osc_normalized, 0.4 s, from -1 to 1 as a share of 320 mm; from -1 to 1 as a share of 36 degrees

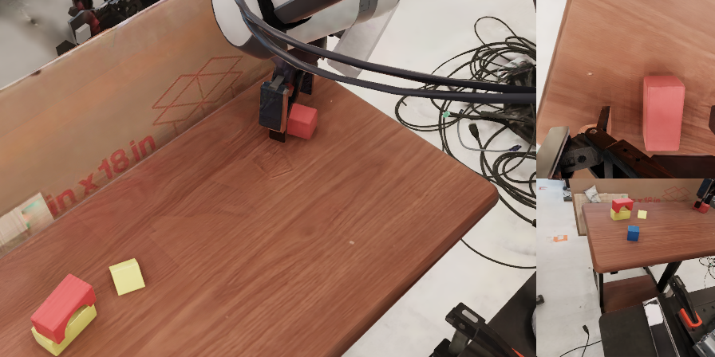R 678 -167 19, 0 0 -100, -42 91 0, 88. Camera 200 314 713, 47 -43 -77, -68 -74 0

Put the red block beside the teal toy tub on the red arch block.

[0.003, -0.002, -0.002, -0.003, -0.002, 0.001, 0.00]
